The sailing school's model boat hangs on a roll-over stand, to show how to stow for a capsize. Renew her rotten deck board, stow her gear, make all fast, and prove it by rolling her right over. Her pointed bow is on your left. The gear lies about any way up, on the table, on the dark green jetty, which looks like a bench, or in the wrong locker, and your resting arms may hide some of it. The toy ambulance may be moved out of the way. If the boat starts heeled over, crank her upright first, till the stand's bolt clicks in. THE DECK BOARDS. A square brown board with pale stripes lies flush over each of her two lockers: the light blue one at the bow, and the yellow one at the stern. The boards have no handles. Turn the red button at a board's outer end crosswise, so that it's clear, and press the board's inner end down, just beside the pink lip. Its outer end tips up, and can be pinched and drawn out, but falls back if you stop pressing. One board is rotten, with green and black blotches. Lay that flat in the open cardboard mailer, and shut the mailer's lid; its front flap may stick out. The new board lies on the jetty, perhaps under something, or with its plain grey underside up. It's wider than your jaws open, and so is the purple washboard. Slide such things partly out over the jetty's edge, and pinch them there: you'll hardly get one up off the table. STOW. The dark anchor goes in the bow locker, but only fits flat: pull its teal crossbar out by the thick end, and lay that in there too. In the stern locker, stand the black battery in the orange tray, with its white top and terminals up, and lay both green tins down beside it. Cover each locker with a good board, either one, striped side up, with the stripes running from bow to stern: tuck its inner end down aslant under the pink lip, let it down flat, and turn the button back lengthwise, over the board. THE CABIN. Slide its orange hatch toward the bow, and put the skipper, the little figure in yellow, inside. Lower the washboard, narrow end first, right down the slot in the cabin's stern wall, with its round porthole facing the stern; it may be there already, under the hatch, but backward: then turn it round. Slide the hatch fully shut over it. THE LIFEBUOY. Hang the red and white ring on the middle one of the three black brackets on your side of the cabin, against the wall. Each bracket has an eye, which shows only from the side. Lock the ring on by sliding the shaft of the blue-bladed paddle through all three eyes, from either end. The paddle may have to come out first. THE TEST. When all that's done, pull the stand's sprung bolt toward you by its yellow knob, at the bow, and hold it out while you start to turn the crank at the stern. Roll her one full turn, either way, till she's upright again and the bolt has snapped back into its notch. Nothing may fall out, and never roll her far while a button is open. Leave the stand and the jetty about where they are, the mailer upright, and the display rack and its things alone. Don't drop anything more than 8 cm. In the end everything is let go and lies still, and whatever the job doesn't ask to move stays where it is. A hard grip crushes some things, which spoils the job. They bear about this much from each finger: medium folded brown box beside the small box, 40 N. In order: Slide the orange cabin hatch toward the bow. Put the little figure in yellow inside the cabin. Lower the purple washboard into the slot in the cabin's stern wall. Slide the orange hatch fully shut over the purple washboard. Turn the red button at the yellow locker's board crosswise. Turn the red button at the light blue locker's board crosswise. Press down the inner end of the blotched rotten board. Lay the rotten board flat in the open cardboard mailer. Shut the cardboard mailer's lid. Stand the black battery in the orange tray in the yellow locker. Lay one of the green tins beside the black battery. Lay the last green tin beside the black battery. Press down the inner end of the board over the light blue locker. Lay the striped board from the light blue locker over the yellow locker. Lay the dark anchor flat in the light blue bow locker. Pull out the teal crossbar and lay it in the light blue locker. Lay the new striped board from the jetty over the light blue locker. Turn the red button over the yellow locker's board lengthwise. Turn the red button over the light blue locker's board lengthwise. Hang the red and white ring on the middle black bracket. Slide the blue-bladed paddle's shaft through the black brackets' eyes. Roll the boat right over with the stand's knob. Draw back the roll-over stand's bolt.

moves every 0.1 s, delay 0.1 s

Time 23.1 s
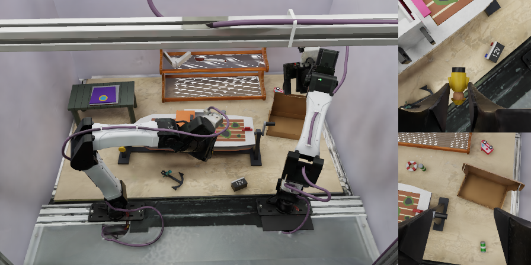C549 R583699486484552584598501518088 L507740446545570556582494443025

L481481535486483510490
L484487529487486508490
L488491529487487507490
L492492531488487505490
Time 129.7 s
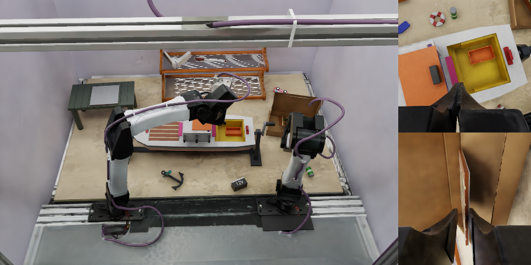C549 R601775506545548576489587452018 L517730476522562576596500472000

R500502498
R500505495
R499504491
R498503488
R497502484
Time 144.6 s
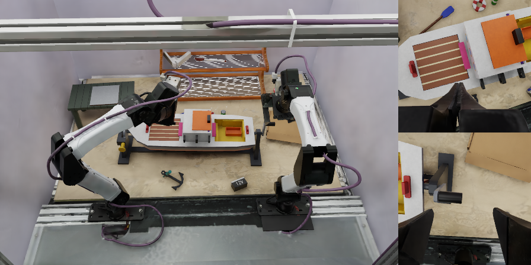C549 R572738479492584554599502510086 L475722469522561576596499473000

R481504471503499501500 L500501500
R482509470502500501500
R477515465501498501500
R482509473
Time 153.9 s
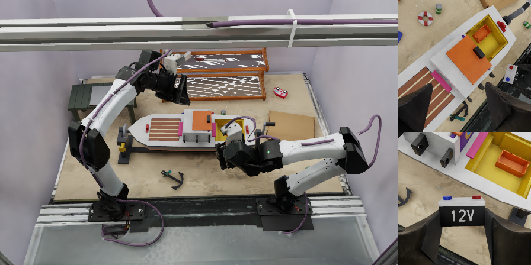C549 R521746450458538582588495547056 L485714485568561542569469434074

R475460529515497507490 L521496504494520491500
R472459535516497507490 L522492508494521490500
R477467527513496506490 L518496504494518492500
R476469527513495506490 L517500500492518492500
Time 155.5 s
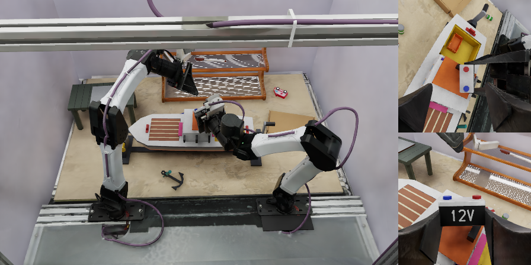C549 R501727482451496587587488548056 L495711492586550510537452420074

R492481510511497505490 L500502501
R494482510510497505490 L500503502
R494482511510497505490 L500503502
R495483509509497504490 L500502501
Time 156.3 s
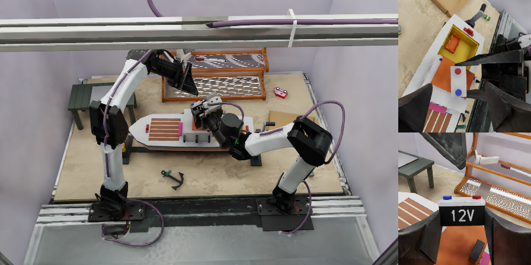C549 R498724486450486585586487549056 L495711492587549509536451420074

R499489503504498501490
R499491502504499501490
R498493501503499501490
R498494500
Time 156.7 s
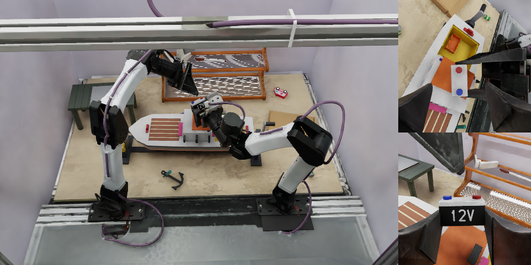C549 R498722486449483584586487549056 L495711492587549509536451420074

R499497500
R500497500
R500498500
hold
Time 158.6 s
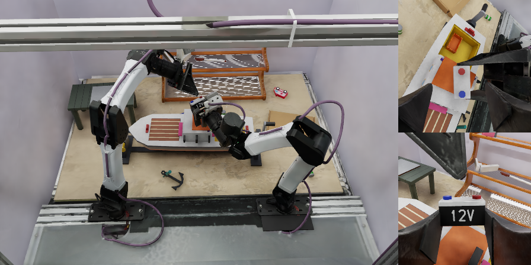C549 R498721486448481584586486550056 L495711492586550509536451420074

hold
hold
L505505498500500500486
L509510496500500500486
L508509496500500500489
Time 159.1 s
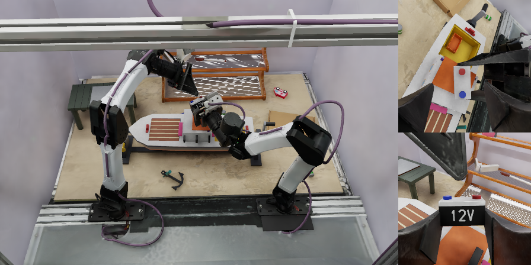C549 R498721486448482584586486550056 L495713492586550509537451421066

L511504495
L513497494504501499500
L513497493504501498500
L510496494504501499500
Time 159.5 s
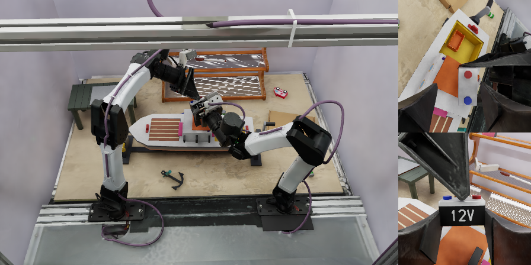C549 R498721486448482584586486550056 L497718492585551508538449423060

L508496495504500499500
L508495496504500498500
L509497494503500498500
L510497494503501498500
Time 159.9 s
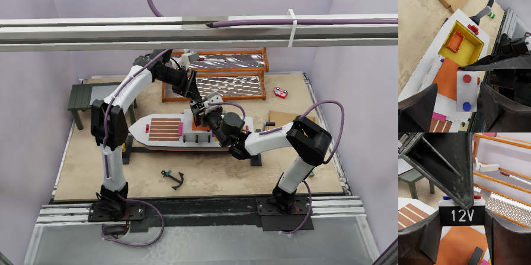C549 R498721486448482584586486550056 L499720491585551509538450423060

L510497495503501499500
L508494496504501499500
L505493496504501499500
L504493496503500499500
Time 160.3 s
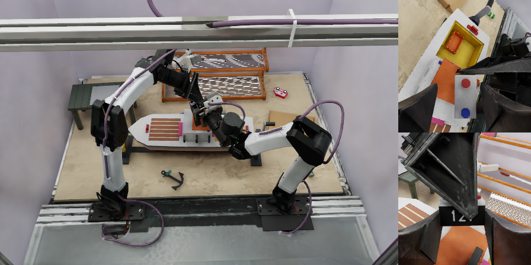C549 R498721486448482584586486550056 L501721491585551509538450422060

L503492496503500499500
L503491496503501499500
L503491495503501498500
L503491496503501498500
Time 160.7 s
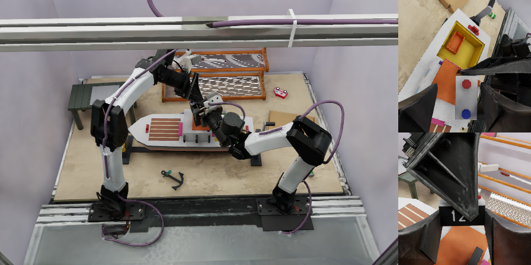C549 R498721486448482584586486550056 L501722491585552509539450423060

L502493497
L501496499
hold
L500504501
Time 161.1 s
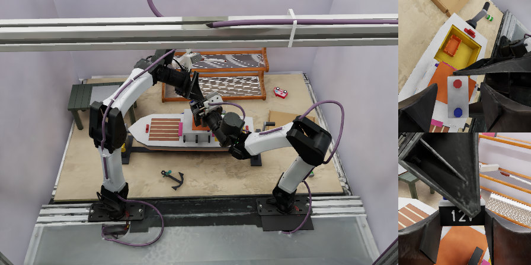C549 R498721486448482584586486550056 L502718489586549510537452420060

L500504501
L500504501
L500504501
L500504501
L500503501
L500503501
L500502501
L500502501
L500502501
L500502501
L500502501
L500502501
L500502501
L500502501
L500502501499500501460
L500501500499500501460
L500500500500500500460
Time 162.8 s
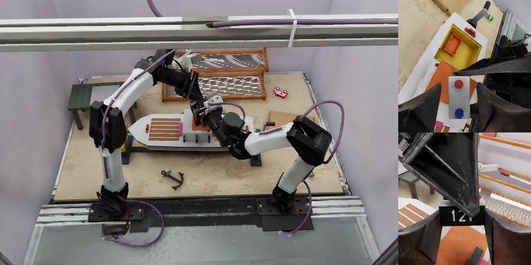C549 R498721486448482584586486550056 L502719489586550510537452421049

L499499500500500500473
L499499500500500500473
L499499500500500501473
hold
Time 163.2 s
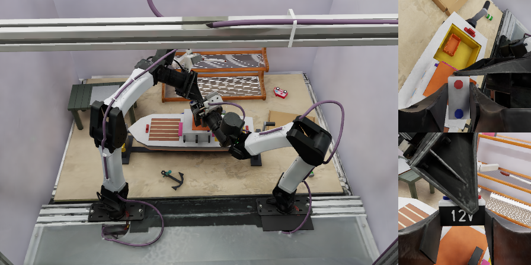C549 R498722486449482584586486550056 L502720489586550509537451421028

hold
hold
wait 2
R500500500500500500533
R501499500500500500533
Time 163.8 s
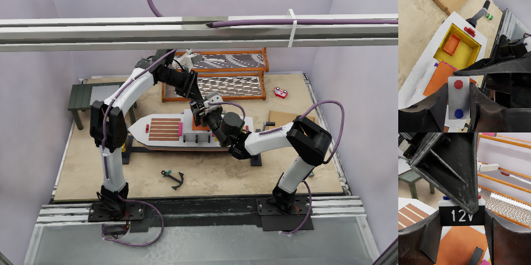C549 R498721486449482584586487550056 L502719489586550509537451421028

R501500500500500500531
L501497502
R500503500 L502496502503500498490
R499504501 L502496502503500498490
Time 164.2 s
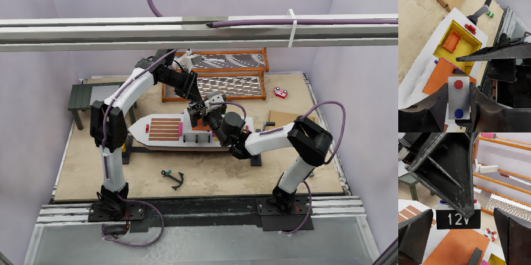C549 R498720486449481584586487550087 L501720489585552509538450422028

R499504501 L502496502503500498490
R499504501 L502497502
R499503501 L501497501
R500503501
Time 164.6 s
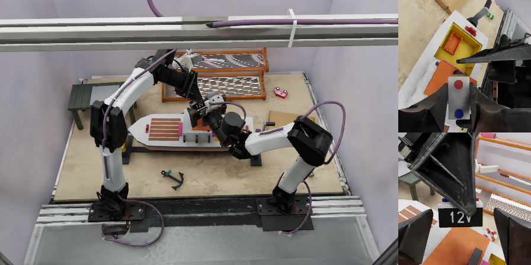C549 R498720486449481584586487550087 L502720490586551510538451421028

R499503500
R499503500 L499500497
R500503501 L499501497
R499503500 L499500496
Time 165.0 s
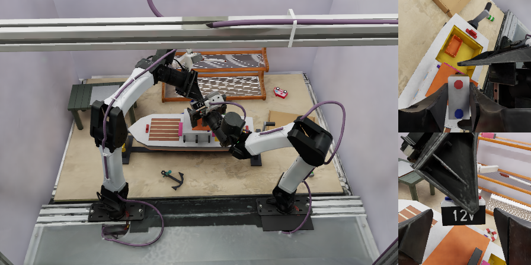C549 R498720486449481584586487550087 L502720490586550510537452421028

R499503500 L499498497
R499503500 L499497497
R499503500 L499497497
R499503500 L499497498
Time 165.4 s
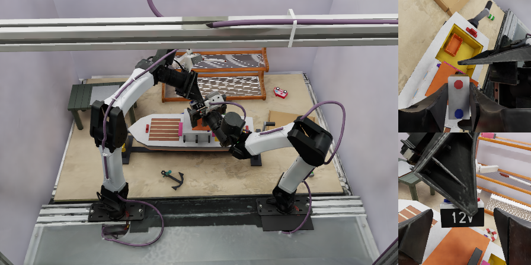C549 R498720486449481584586487550087 L502720490586550510538452421028

R500503500 L500498499
R500502500
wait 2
R503500494
R507498487
R510497482
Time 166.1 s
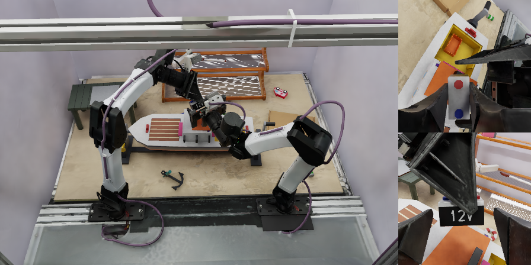C549 R498721486449482584586487550087 L502719490586550510537452421028

R515495477
R517498476
R518503477
R527514482494503495465 L506502496502503502490
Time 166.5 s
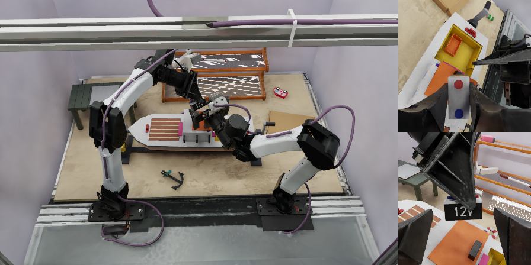C549 R500717480449479583586489550087 L502719490586550510537452421028

R537523487489504494465 L513503492505506503490
R546530490485505493474 L518504488507509505490
R537530493486504494500 L517503491508508505490
R537537494484503492500 L519504495510508505490
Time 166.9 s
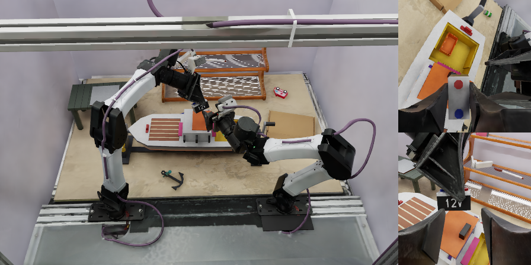C549 R509716475450484585587491549053 L505719486586551507534454418028

R538543495482504490500 L522510498510507506490
R545546493481504490500 L527514498510508507490
R537539493484503492500 L524514499509507507490
R536541492483502492500 L525514501509507507490
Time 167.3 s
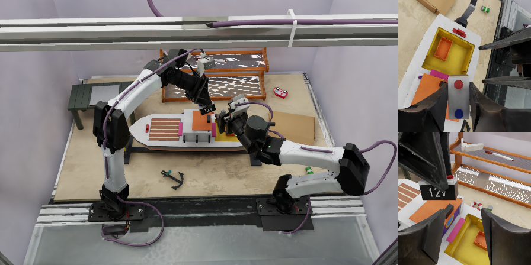C549 R521720474454495589589493546053 L512719482585553504528462412028

R535546492481501490500 L526515503510507507490
R540547490480501489500 L531515502511508507490
R532539490483501492500 L526516501510507506490
R533531488484500494500 L526519502510507507490
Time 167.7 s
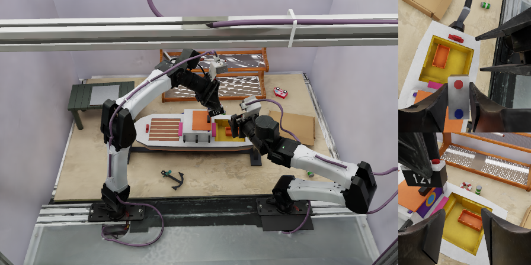C549 R534727473458509590590494543053 L520721481583556502522470407028

R533527488483500495500 L525521505510507507490
R540526488482501495500 L530522508512508507490
R531518488486500497500 L526521506510507506490
R528518485486498498500 L523527507510508507490
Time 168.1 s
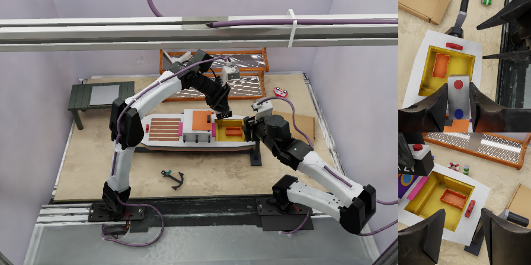C549 R545732471463521590592494539053 L527724480581559500517477404028

R528521484485496497500 L521529510511508507490
R536520484484497497500 L523531513512509507490
R527514485487496498500 L520529512510508506490
R519514482487492498500 L516533512510508506490
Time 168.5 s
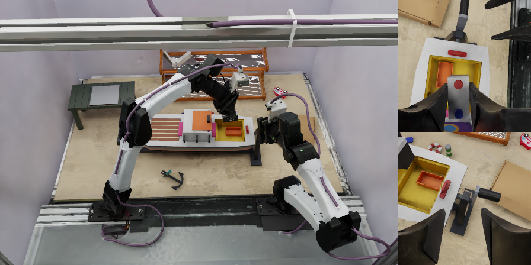C549 R561738470473535590595497530053 L534731481577564498509486401028

R516516481487489498500 L512536514511508506490
R524518482486491498500 L512538517512509506490
R520516486488492498500 L512535516511508505490
R514517485488488499500 L511527513509506503490
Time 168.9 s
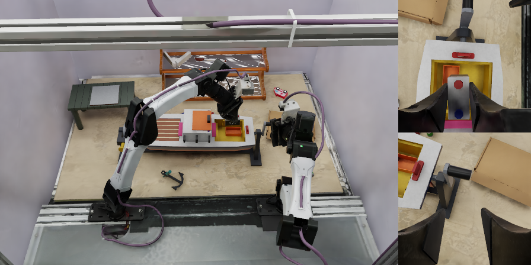C549 R574741466479548586597498524053 L536740483573568497503493400028

R514516485488487499500 L509515510507504501490
R523516486488491499500 L508504508506502499490
R519513489490492499500 L507503506505502499490
R516516488490492499500 L507504506505501500490
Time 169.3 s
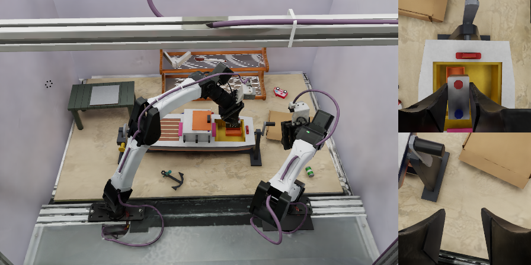C549 R583747463480560577597501525053 L537744485572569497500496400028

R519516488490493497500 L506504506504501500490
R528517488489497496500 L506504505504501500490
R521513491491497498500 L505504504
R522518491489498497500 L503503503
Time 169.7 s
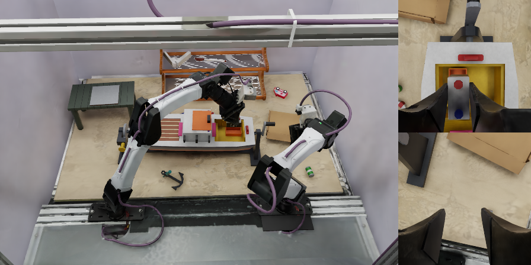C549 R592752460479570569596502527053 L538745486572569498499499400028

R524521490487500496500 L502501502
R528522489486502495500
R530528489483503494500 L500498500
R529529491484503493500
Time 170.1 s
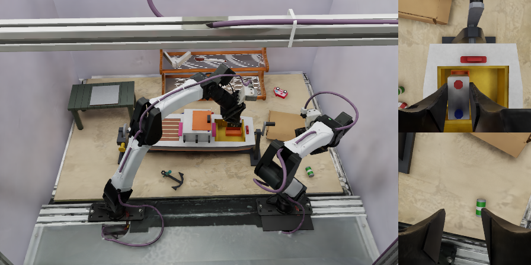C549 R599759458481579558596504526053 L539745486572569499499500400028

R527528493484503493500
R518520495489503494500
R511520495490503496500
R505520496492503497500
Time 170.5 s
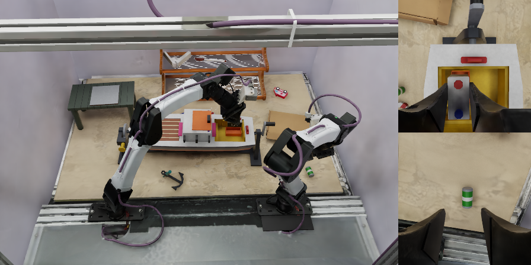C549 R607766456488588547597502523053 L539745486572569499499500400028

R502522495491503499500
R498524494491503501500
R497522493492504501500
R496520493493504501500
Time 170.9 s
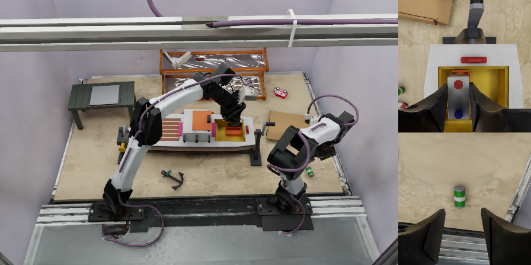C549 R610770457492591541598499522053 L539745486572569499499500400028

R496518493493504501500
R495518493493503502500
R495518493493503503500
R493516493495503503500
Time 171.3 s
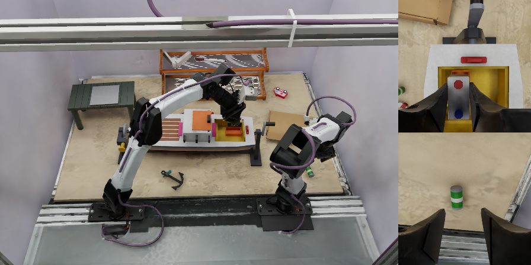C549 R611773456495593537598498520053 L539745486572569499499500400028

R492513493496502503500
R491511493497502503500
R491509493497501503500
R491509493497501504500
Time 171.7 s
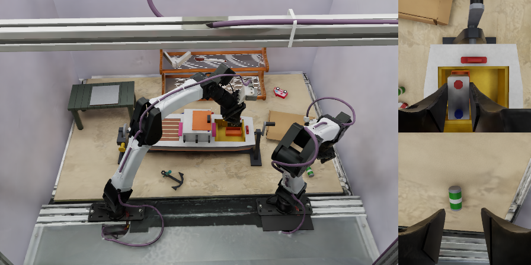C549 R611774456495593536598497519053 L539745486572569499499500400028

R490509493497501504500
R491508494498501504500
R493505496498501503500
R496502498
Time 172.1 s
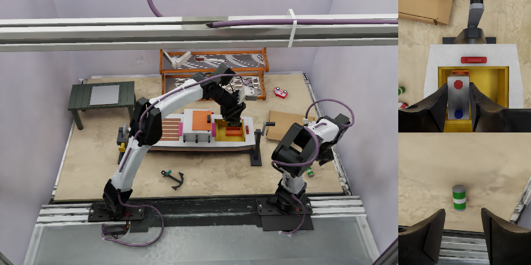C549 R610776455494594534598500519053 L539745486572569499499500400028

hold
hold
hold
L499506499
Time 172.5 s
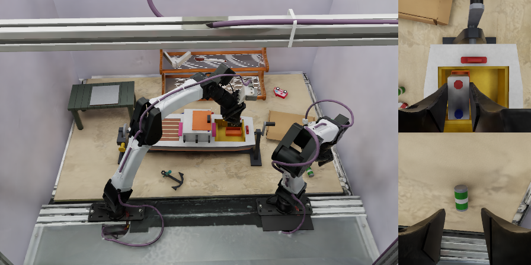C549 R609776455493594533598501518053 L539745486572569499499500400028

L499511499
L500513499
L502504501
L504496503502500496490
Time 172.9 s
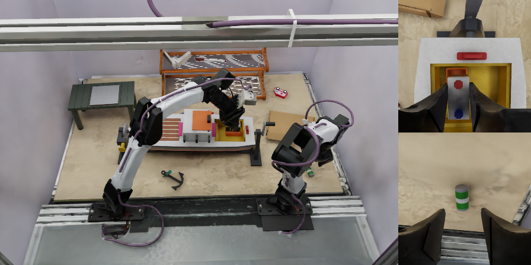C549 R609776454493594533598501518053 L538751485570571497499497400028

L504494504503500496490
L503497503502500496490
L502498502502500497490
L502497502502500497490
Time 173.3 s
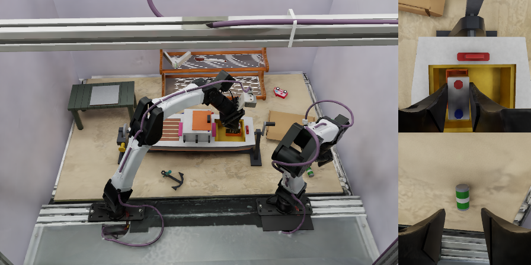C549 R609777454493594533598501518053 L538753486570571497498498400028

L501497501502500497490
L500495500
L499493499
L500489499
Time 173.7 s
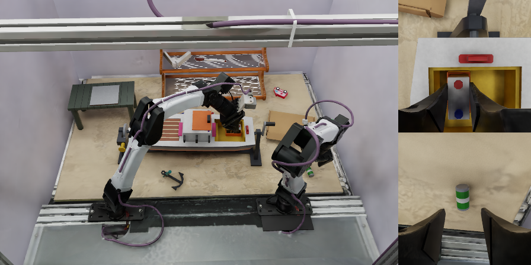C549 R609777454493594533598501518053 L539756486571570498498499400028

L500488499
L499488499
L499488499
L500489499
L500490500
L500495500
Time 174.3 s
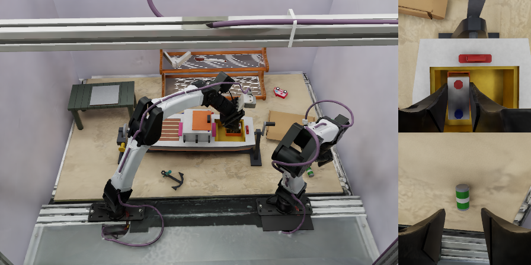C549 R609777454493594533598501518053 L539754486572570499498500400028

hold
L500503500
L500503500
L500503501
L500503501
L500502501
L500503501
L500502501
L500502501
L500502501
L500502501
L500502501
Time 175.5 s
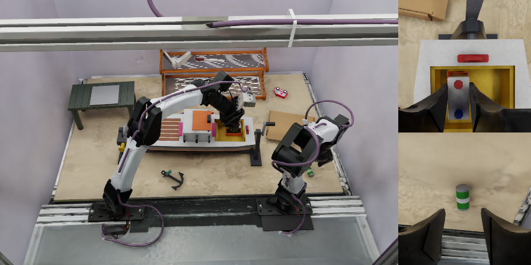C549 R609777454493594533598501518053 L539752486572569499498500400028

L501501501
L501502501
L501502501
L501504501
L501506502
L501509502
L501512502
L501513501
L501516501
L500520501
L500520500
L500516500
